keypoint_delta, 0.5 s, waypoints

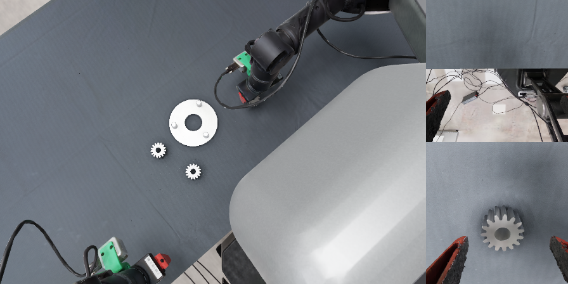R 117 728 263, 1 100 1, 83 -1 56, 66. L -132 607 -171, 11 99 -8, 76 -4 64, 97. Camera 779, 0 98 17, 100 0 0

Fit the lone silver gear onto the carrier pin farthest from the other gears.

R499528499504500501495500496
